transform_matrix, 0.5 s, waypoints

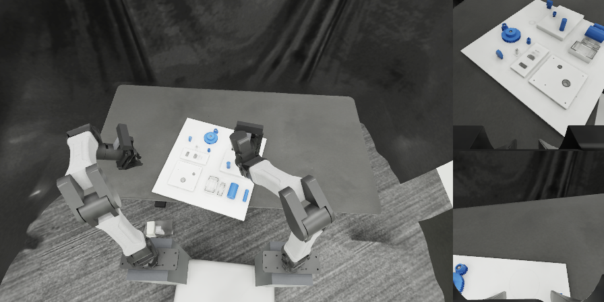R 435 -93 95, 89 -15 -43, -17 -99 -2, 56. L 332 322 107, 29 -70 -65, -92 -39 1, 28. Camera -92 -14 961, 49 0 -87, 2 -100 1
right matrix: 0.423 -0.171 0.890 0.435 -0.089 -0.985 -0.147 -0.093 0.902 -0.017 -0.432 0.095; gripper: 0.056
left matrix: 0.262 -0.919 0.295 0.332 -0.594 -0.394 -0.701 0.322 0.760 0.008 -0.650 0.107; gripper: 0.028

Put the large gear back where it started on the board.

right matrix: 0.612 0.154 0.776 0.479 0.097 -0.988 0.120 0.030 0.785 0.001 -0.620 0.078; gripper: 0.052
left matrix: 0.261 -0.919 0.296 0.332 -0.595 -0.394 -0.700 0.322 0.760 0.007 -0.650 0.107; gripper: 0.027
